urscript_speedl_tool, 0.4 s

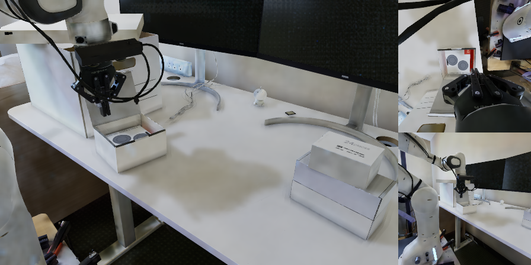R -233 322 714, 3 100 3, -80 4 -59, 5. Camera 472, 0 48 88, 100 0 0

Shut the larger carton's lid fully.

speedl(in_tool([-0.035, -0.034, -0.098, -0.05, -0.21, -0.05]), a=5)
rq_move(255)
